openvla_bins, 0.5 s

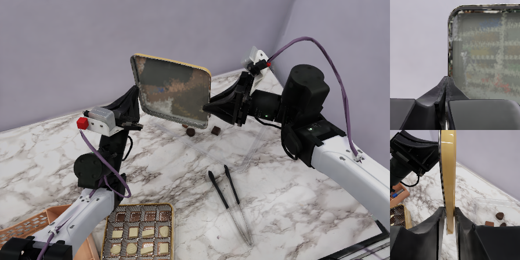R 35 -62 572, -94 -26 20, 33 -73 60, 13. L -148 -93 600, 25 -97 -4, 94 26 -21, 2. Camera 765, 0 -53 -85

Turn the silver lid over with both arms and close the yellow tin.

128 127 127 128 128 128 0 128 129 129 128 128 128 0
